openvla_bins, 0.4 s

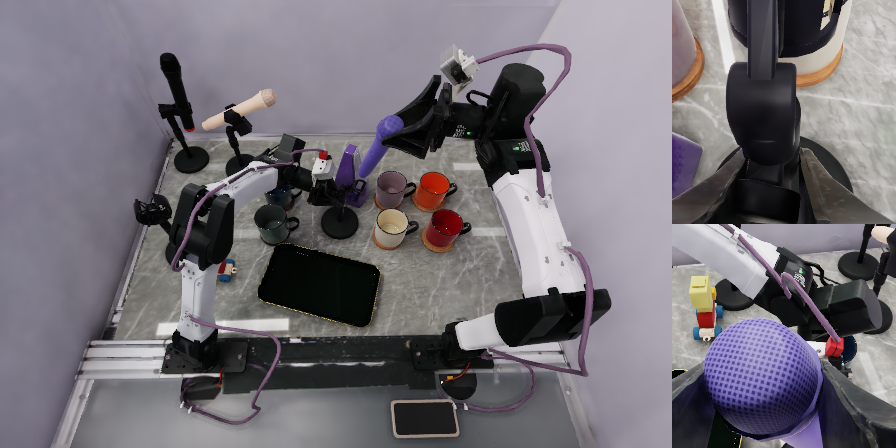R 103 -173 577, -99 -14 7, 15 -85 50, 49. L 11 -70 885, 94 32 14, -22 85 -48, 23. Camera 858, 2 -51 -86

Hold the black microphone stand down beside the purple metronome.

128 128 129 128 128 129 22 128 128 128 128 128 128 0
